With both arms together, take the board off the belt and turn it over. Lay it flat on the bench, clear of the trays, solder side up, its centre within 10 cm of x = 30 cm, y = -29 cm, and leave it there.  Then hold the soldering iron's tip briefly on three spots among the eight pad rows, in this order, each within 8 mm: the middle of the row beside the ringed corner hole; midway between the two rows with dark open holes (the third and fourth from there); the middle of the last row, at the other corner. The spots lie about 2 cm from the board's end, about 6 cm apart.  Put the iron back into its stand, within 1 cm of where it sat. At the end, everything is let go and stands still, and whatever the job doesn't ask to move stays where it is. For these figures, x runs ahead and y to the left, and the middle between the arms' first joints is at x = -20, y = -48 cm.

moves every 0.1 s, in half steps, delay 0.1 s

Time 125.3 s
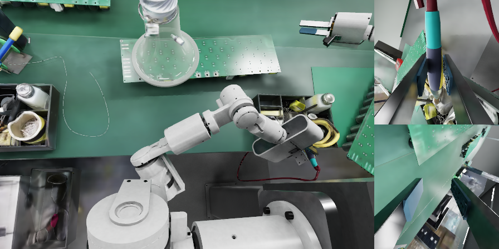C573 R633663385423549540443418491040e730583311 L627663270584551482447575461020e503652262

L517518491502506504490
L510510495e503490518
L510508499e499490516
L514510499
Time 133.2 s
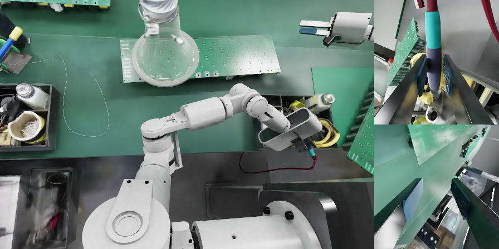C573 R633663385423549540443418491040e730583311 L638679280582554479443573463020e508641278

L502502504e499492510
L502502502e499492510
L500502504
L500502504
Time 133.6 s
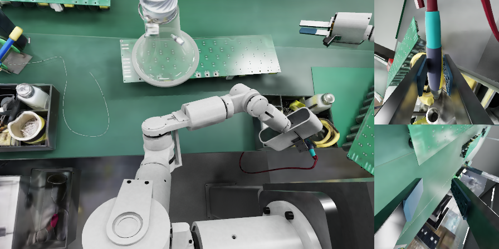C573 R633663385423549540443418491040e730583311 L639679280582553479443573463020e508640278

L502502504
L500500500
L500500500
hold
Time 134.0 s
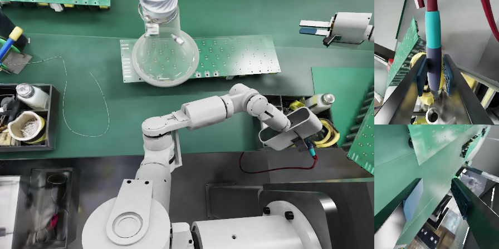C573 R633663385423549540443418491040e730583311 L639680280582553479443573463020e508640278

hold
L500500500500500500521
L500500500500500500521
L500500500500500500516
hold
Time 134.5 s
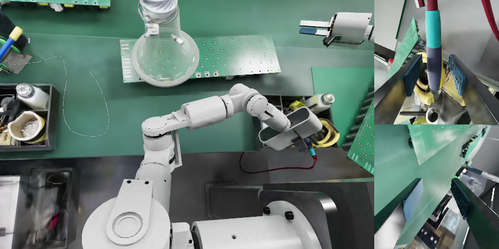C573 R633663385423549540443418491040e730583311 L639680280582553479443573463039e508640278

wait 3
L496498502
L492494502
L474482506
L457474511
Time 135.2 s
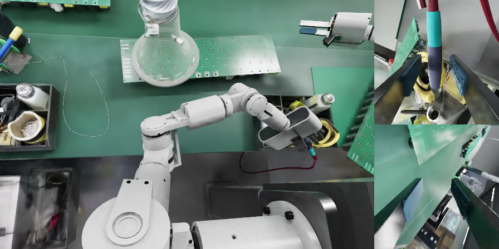C573 R633663385423549540443418491040e730583311 L638678281582553479443574463040e506640279

L453462515
L453452513
L473472508
L494494504
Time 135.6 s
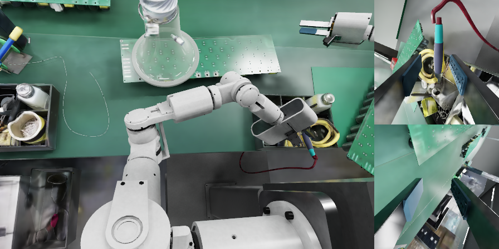C573 R633663385423549540443418491040e730583311 L628670284582553479443574464040e498637282

hold
hold
hold
hold
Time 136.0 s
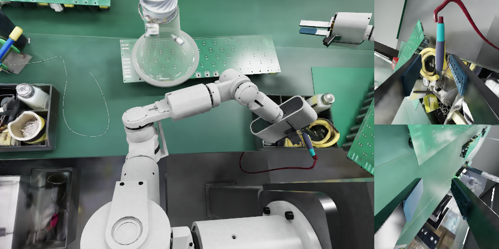C573 R633663385423549540443418491040e730583311 L628669284582553480443574464040e497636283

hold
hold
hold
hold
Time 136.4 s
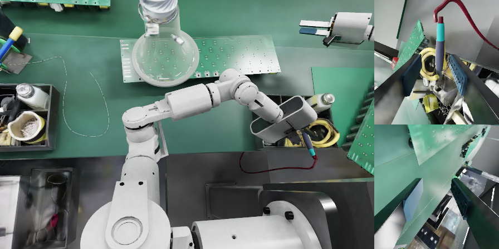C573 R633663385423549540443418491040e730583311 L628669284582553480443574464040e497636283

hold
hold
hold
hold
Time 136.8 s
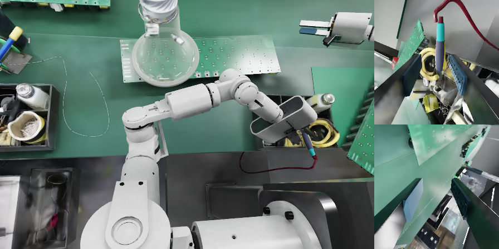C573 R633663385423549540443418491040e730583311 L628669284582553480443574464040e497636283

done
